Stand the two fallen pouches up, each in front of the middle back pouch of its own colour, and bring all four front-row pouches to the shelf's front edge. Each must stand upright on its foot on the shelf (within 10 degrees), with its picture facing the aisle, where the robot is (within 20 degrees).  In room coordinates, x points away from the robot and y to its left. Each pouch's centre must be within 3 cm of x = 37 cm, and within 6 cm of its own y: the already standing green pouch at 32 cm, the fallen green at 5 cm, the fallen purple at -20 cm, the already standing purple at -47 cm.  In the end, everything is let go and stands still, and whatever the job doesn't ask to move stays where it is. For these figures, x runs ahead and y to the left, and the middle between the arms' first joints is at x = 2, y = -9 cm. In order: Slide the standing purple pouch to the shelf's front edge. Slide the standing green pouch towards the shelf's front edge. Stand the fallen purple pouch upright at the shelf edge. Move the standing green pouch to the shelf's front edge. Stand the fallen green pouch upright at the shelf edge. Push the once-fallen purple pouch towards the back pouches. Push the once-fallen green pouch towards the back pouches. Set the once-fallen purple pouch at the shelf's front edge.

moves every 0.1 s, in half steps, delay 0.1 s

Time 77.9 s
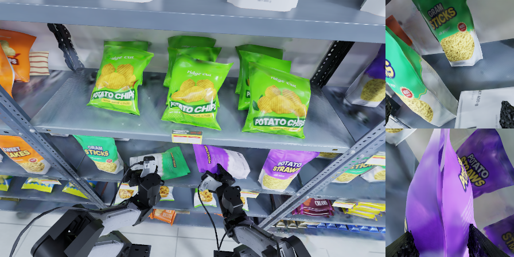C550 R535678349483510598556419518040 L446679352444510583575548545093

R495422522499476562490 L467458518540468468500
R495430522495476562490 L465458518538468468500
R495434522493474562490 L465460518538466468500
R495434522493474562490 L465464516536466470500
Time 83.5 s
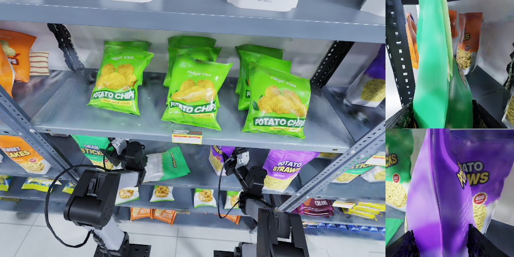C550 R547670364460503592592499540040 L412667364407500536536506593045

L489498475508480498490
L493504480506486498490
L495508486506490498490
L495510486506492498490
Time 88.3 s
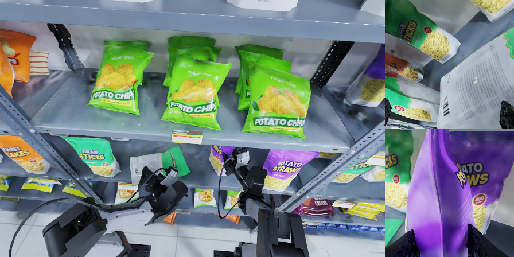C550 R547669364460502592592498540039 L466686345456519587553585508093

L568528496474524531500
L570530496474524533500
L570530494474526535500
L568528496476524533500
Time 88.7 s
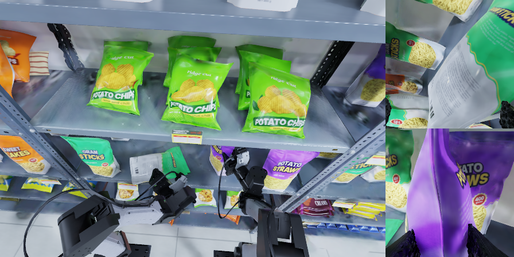C550 R547669364460502592592498540039 L475692343462526589538592490093

L562522497480522531500
L554518499483520527500
L540510500489514519500
L538506500491512517500
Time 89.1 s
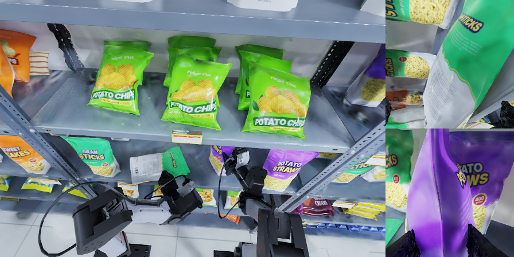C550 R547669364460502592592498540039 L481697342467530590524594477093

L538504502491510515500
L540504502491512515500
L538506500493512512500
L536508500493510512500
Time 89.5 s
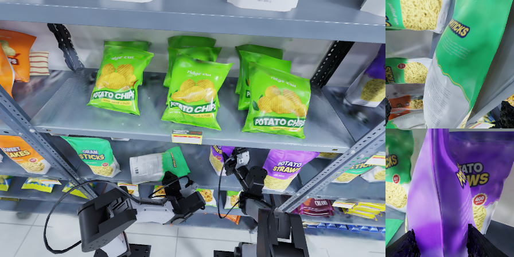C550 R547669364460502592592498540039 L484698342469532589517594472093

L536508500493510512500
L536506502493510512500
L530500502496508508500
L524498503498506506500
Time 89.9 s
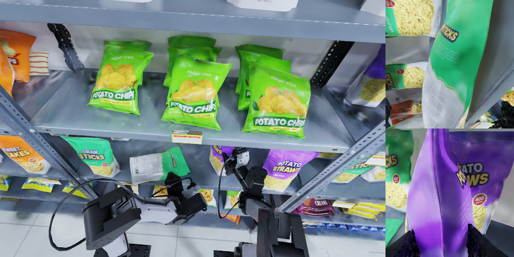C550 R547669364460502592592498540039 L486700341470534589511594468093

L522496503498506504500
L522496503500504504500
L522496503
L522496503
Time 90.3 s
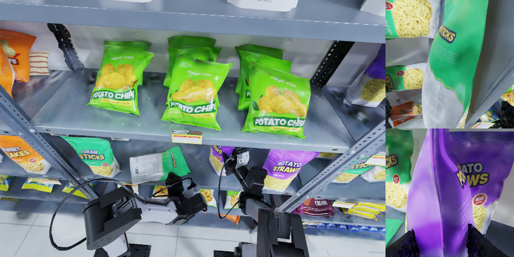C550 R547669364460502592592498540039 L487700341471535589510594467093

L518496503
L508496502
L502498502
hold
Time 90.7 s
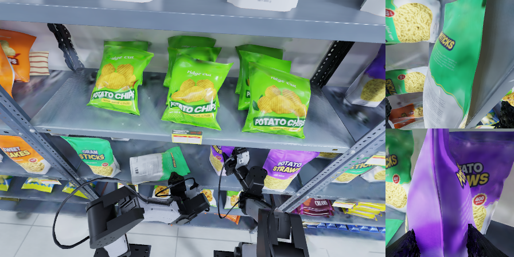C550 R547669364460502592592498540039 L489700341472535590509594466093

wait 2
L500496502
L500496500
L493500520504494502500
L484504541508490502500
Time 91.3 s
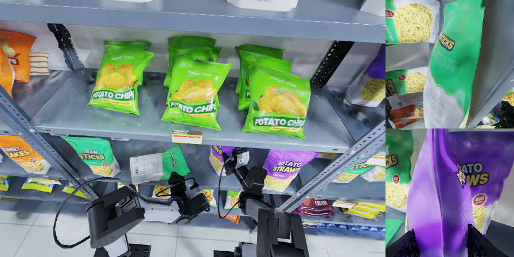C550 R547669364460502592592498540039 L489700341472534590508594466093

L481514557510488501500
L477516565512488499500
L479522563512494497500
L481528559512498495500
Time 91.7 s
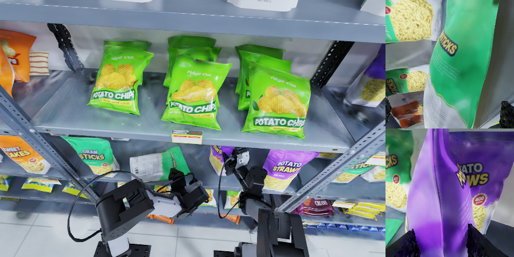C550 R547669364460502592592498540039 L487703349466531589506595469093

L479530557508500496500
L483526559506502494500
L487516561506504492500
L489514559503506490500
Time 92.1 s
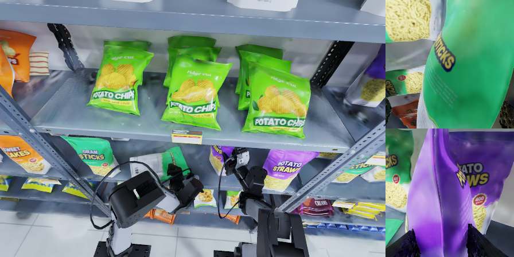C550 R547669364460502592592498540039 L483707358462527589505596473093

L489514553500508492500
L490516547496510496500
L498516532496510498500
L503516520496510498500
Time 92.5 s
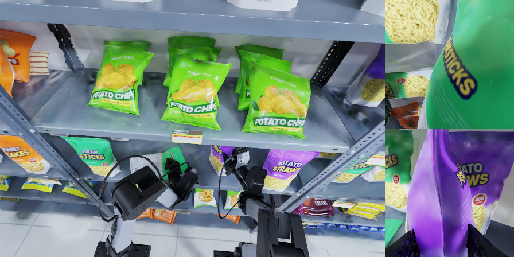C550 R547669364460502592592498540039 L481707365462525589508597476093

L503516510494510498500
L502506506500508500479
L502500504506508500479
L502488502510506499488
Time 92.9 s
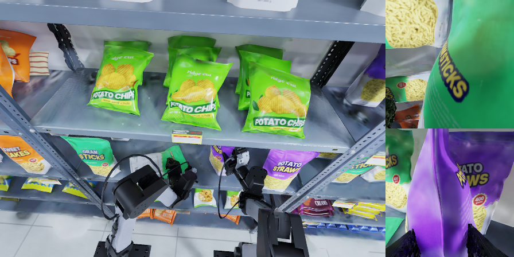C550 R547669364460502592592498540039 L482708366463525590505597475079

L500476500516504497500
L498470498518504497500
L496474498518502495500
L496472494524500499481
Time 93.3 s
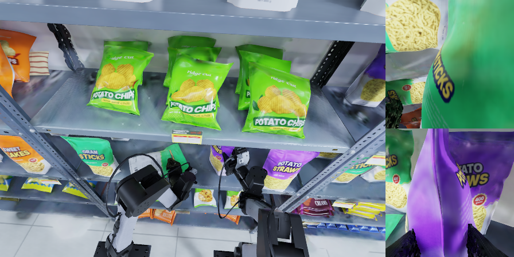C550 R547669364460502592592498540039 L482707367465522591501597477073

L497470490532500500481
L497472488530500500490
L496466492526500495460
L494458496521498489460
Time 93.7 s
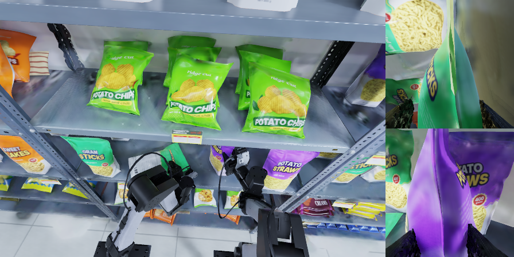C550 R547669364460502592592498540039 L482708366465513593495599484046

L496460498517500485463
L496472496513500489467
L496476496512502491467
L496478498510502493467
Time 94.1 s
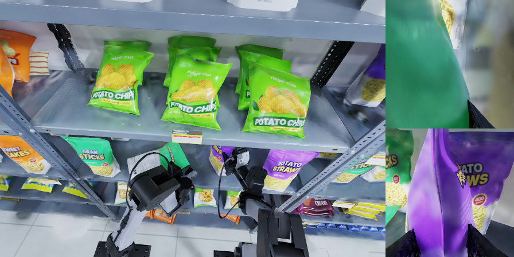C550 R547669364460502592592498540039 L482705366464509593498599489034

L498484498506502496490
L500488500
L502492502
L502492502
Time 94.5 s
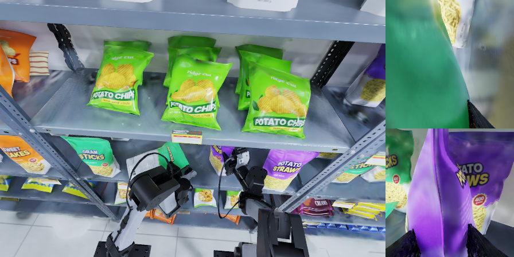C550 R547669364460502592592498540039 L481704365464507593500600492034

L502494502
L502494502
L502494502
L502494502
L502494502
L502494502
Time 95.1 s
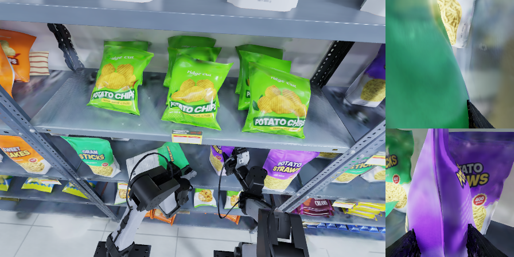C550 R547669364460502592592498540039 L481703365464507593500600492034

L502496502
hold
hold
hold
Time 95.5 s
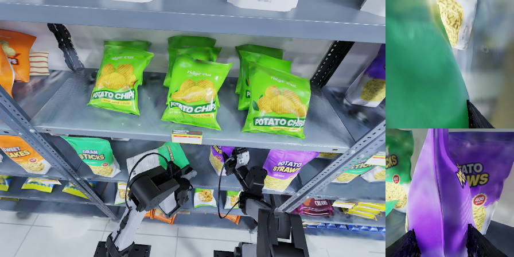C550 R547669364460502592592498540039 L482703365465507593500600492034

L511480487503500488490
L523458475507500476490
L517438473510506463490
L507434476514512457490
L487450483512514461490
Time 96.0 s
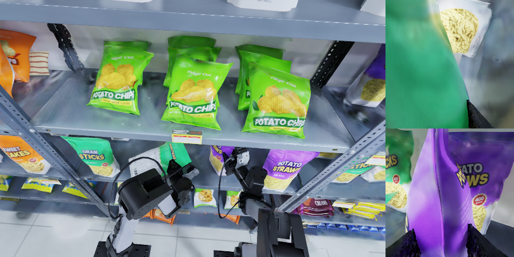C550 R547669364460502592592498540039 L485693362470506595514599498034

L485464491508518466490
L488466499508524464490
L490460503508528462490
L494458504508532460490
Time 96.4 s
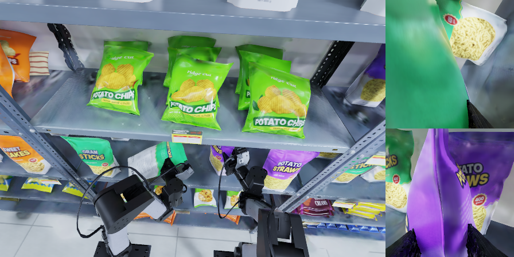C550 R547669364460502592592498540039 L481685359479505598531595502034

L500458504508536458490
L506462504506538458490
L508466504504540458490
L510466503502540458490
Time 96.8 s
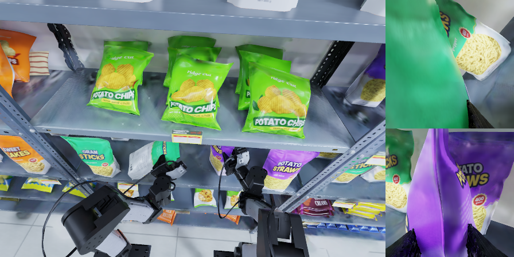C550 R547669364460502592592498540039 L478677359493504600548588500034

L512464501502542456490
L514464499500544456490
L516462499498546454490
L516462499498546454490
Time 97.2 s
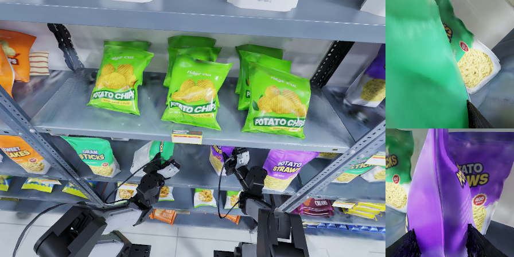C550 R547669364460502592592498540038 L475673359509505599562578490034

L518458497498546454490
L520458495496548454490
L520454495496548454490
R498490492 L522452493493550452490
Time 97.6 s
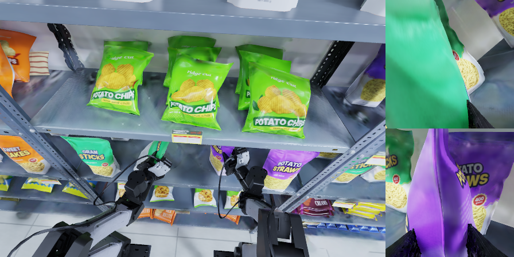C550 R547669364460502592592498540038 L473671358526507596571566476034

R493480484500496500490 L526452493491552452490
R491478476498486502490 L528454493487556453490
R486480471498474502490 L530454492485558453490
R484482469500466504490 L532456490484560455490
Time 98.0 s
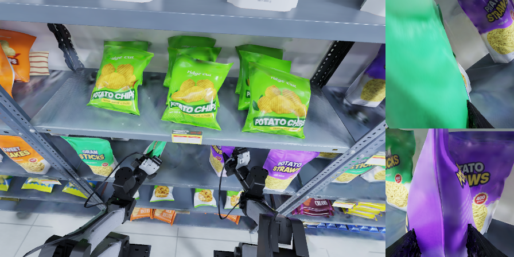C550 R547669362458504591591500542038 L470668358544506590576550459034

R476484467500458504490 L532458490482560459490
R468482466502454504490 L528460493482560461490
R466482466500450506490 L524462493480558463490
R466482468500450506490 L520464491480558465490
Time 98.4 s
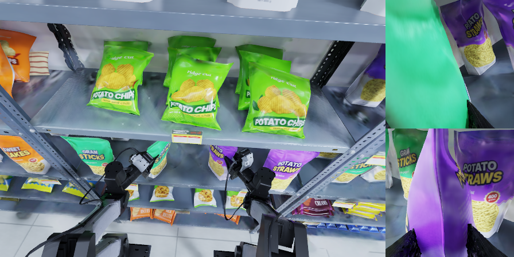C550 R547669358446504584584501554038 L470667357561506579573535442034

R470482472500450506490 L517464487480560467490
R472482471500450506490 L513466487482562471490
R474482469500450506490 L509466487485562473490
R476482469500454506490 L507466488487558479490
